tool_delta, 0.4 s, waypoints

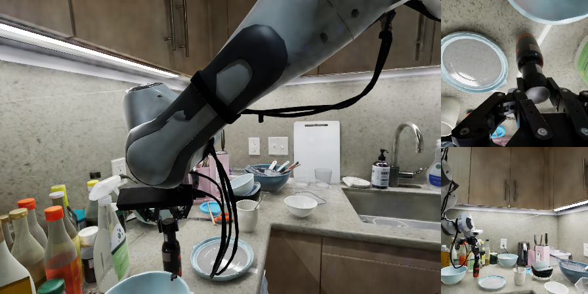R -140 274 500, -2 95 31, -100 1 -9, 36. Camera 585, -1 16 99, 100 4 0

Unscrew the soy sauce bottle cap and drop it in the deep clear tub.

R505508515499501501464
